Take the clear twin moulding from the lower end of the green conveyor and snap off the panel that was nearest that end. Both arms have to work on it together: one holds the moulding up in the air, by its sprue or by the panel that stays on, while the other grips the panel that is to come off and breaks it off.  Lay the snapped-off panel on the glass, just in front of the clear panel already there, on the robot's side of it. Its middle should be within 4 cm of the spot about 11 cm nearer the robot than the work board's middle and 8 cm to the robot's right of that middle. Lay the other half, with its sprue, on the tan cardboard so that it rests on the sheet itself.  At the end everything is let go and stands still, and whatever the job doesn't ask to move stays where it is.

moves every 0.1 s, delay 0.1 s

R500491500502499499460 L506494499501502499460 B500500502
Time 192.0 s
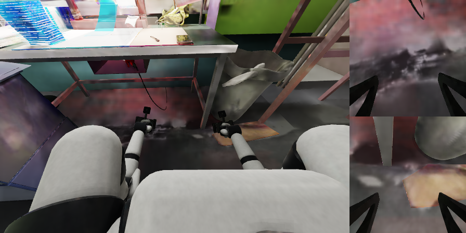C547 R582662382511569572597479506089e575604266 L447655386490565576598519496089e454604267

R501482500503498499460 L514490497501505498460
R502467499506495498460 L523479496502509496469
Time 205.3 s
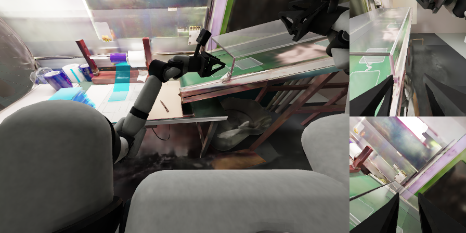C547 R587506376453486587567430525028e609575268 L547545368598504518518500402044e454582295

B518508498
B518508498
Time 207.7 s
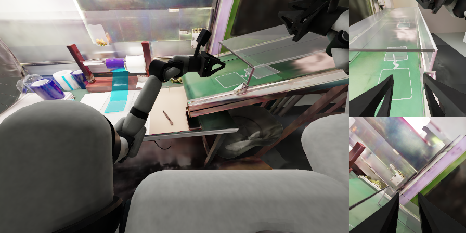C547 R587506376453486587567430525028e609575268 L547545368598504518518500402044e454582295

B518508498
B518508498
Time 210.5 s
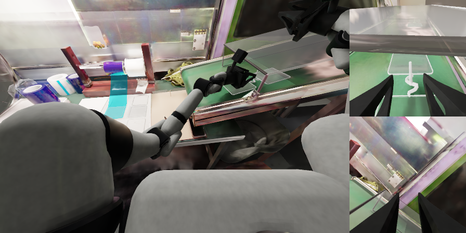C547 R587506376453486587567430525028e609575268 L590559375597496525525497403044e485581298

L513494501
L505494499
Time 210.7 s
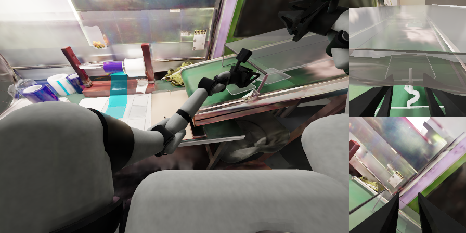C547 R587506376453486587567430525028e609575268 L593559375597496524524497403044e487579299

L501496500
L501496500
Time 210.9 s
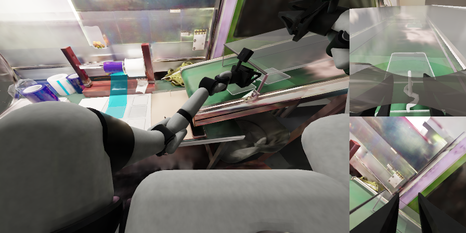C547 R587506376453486587567430525028e609575268 L593559375597496524524497403044e487579299

L501496500
L501496500
L501497499
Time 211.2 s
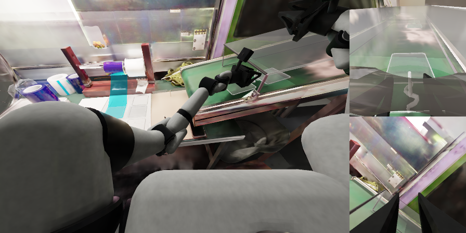C547 R587506376453486587567430525028e609575268 L593558375597496525524498403044e487579299

L501498499
L501498499
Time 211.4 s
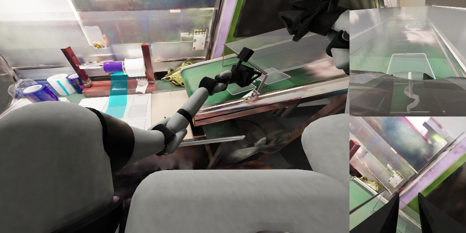C547 R587506376453486587567430525028e609575268 L594558375597496525525498403044e487579299

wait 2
L500499500500500500460
L500499500500500500460
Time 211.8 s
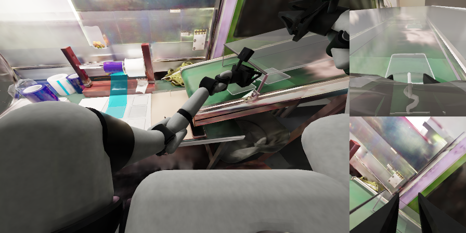C547 R587506376453486587567430525028e609575268 L594558375597496525525498403030e487579299

L500499500500500500470
L500499500500500500490
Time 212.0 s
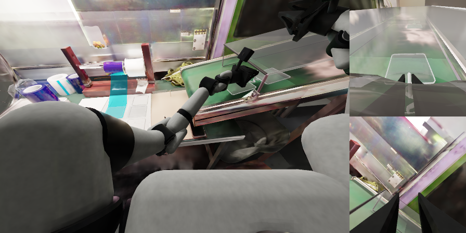C547 R587506376453486587567430525028e609575268 L594558375597495524524498403004e487579299

hold
hold
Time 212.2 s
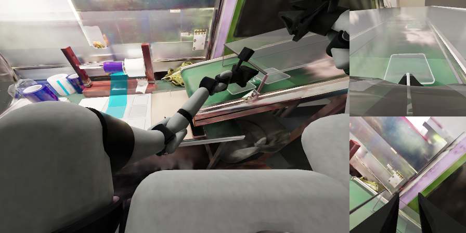C547 R587506376453486587567430525028e609575268 L594558375597495525524498403004e487579299

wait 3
R491501500501500497500 L492496502
R482503501502499495500 L483493505
R464507501504497491500 L465493507
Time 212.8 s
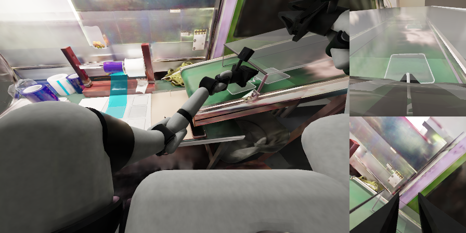C547 R585507376452486587565428524028e609575268 L592557375597496524524499403004e486579299

R453509501506496487500 L451497510
R442512501508495484500 L438503513
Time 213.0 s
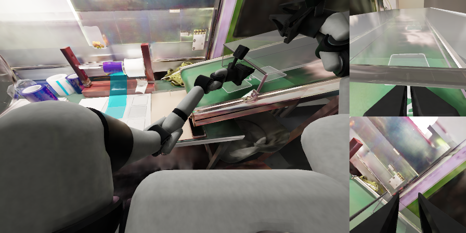C547 R575509376449487585558422523028e610575268 L583555377597495524524500403004e480581299

R437512501508495483500 L432507512
R432511500509495482500 L429505512
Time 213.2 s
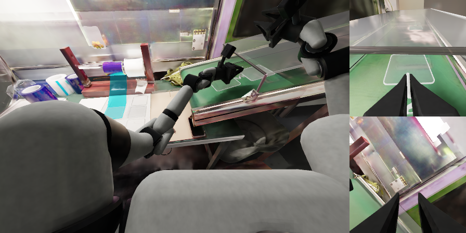C547 R563514377445489583548415521028e611572269 L569556380597495524524500403004e472583298

R433505498510495482500 L430504511498499501496
R434506498510495482500 L431497509498499502496
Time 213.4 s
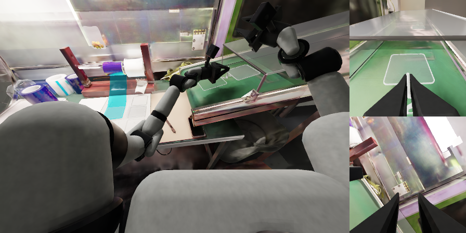C547 R549517378441491580537409517028e612568271 L555557382597496525525499403004e465584296

R435505499510495482500e500467522 L432491508499498503496
R434506497510495483500e494472524 L433484508499497503496
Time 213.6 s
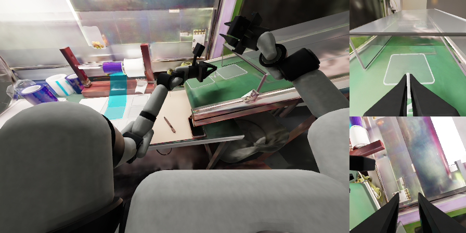C547 R535521378437495577524404513028e612563275 L541555384596498527527499404004e457584294

R437507497510496485500 L435480507498496504496
R441512497508497489500 L436475506499496505496
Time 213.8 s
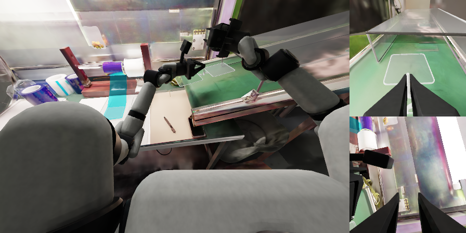C547 R522524377434498575512401507028e609560280 L528553387595501531531497405004e451582293

R441517495506497491500 L437471505500496505496
R442521492505498494500 L437471506500496505496
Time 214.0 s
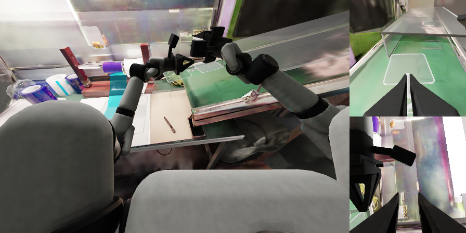C547 R509530375432500573505400504028e605561285 L515547388594504534534498406004e445579293

R444524491504499495500 L437472506499496505496
R451524490502499498500e476505517 L443474505499496505496
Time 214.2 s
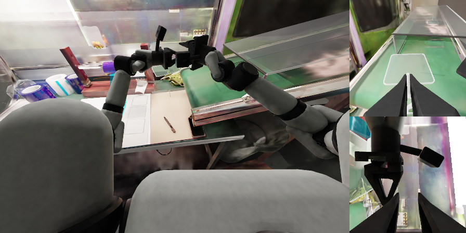C547 R498537373432501573500400502028e600563289 L502542389593508537537500407004e439574292

R459521491502499499500e478504514 L448477505499496504496
R472514494 L462483503499498503496
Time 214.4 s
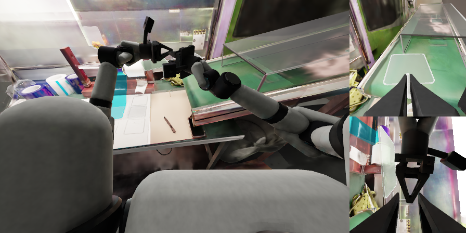C547 R489542371431502572499400501028e595564291 L491538391591511540540501408004e435570292

R479510495 L473487502
R490502498 L487492500
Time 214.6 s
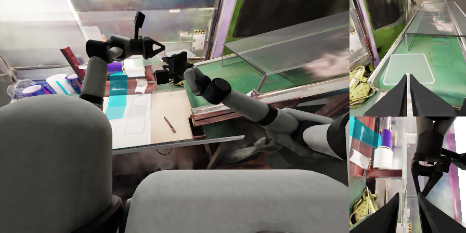C547 R485545370431501572499400500028e592566293 L486536391591513541541501409004e433568292

R496499499 L495495499
R501496501 L499496498
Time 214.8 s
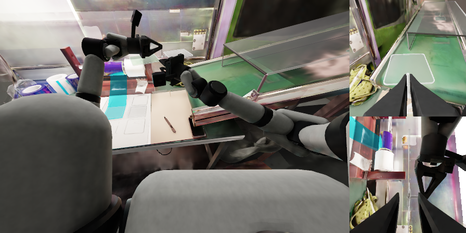C547 R484546370431501572499400501028e592566293 L485536392590513541541501409004e433567292

R501496501 L499496498
R501496501 L499496498
R501497501 L499496498
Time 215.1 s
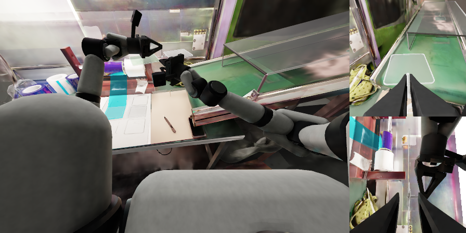C547 R484546370431501572499400501028e592566293 L485536391591513540541500409004e433567292

R500497501 L499496499
R500497501 L499497499
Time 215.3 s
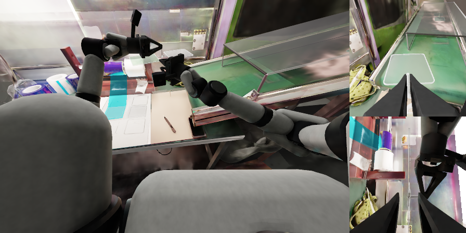C547 R484546370431501572499400500028e592566293 L485535391591513540540501409004e433567292

R500498501 L500497499
L500498500
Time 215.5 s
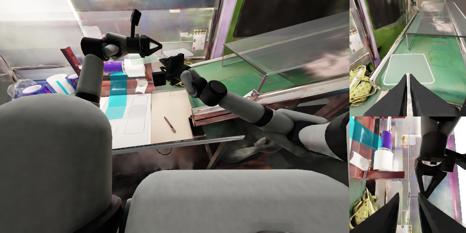C547 R484545370431501572499400500028e591566293 L484535391591512540540501409004e433566292

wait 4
R495499505
R490498509
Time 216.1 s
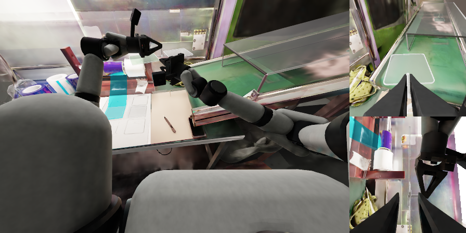C547 R484545371431501573499400500028e590566294 L485535391591512540540501408004e433566292

R485497513500500501500
R481497514
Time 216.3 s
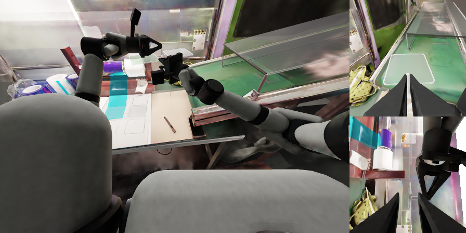C547 R481545374432501573500400500028e587566296 L485535391591512540540501409004e433566292

R482497513500499502500
R485496511
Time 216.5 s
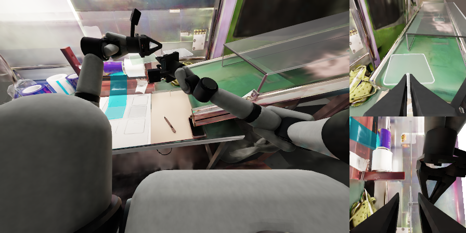C547 R478545377432500573501400501028e584567298 L484535391591512540540501409004e433566292

R491497505
R496498501
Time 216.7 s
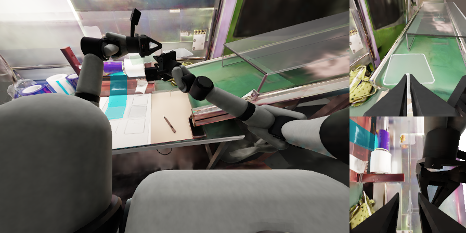C547 R476545379432499573501400500028e582567299 L484535391591512540540501409004e433566292

R499499498
R499499499
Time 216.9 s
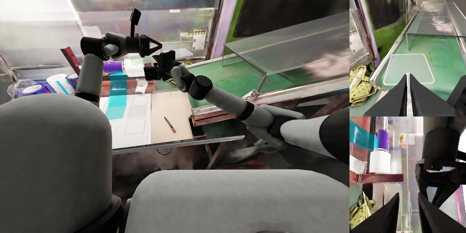C547 R476545379431499573501400500028e581567299 L484535391591512540540501409004e433566292

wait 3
R500499499500500500472
R500499499500500500472
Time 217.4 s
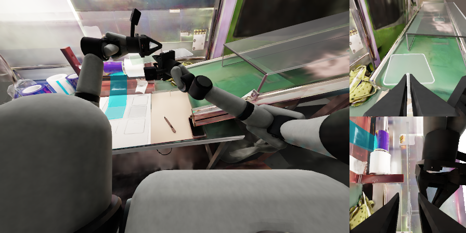C547 R476545379431499573501400500014e581567299 L484535391591512540540501409004e433566292

R500499499500500500487
hold
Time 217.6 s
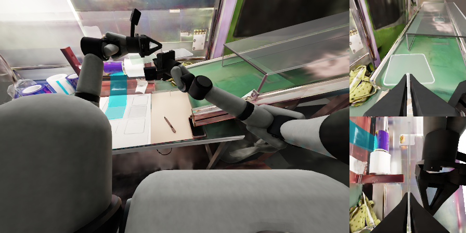C547 R476545379431499573501400500003e581567299 L484535391591512540540501409004e433566292

R500500500502500495500
R500501500504500491500
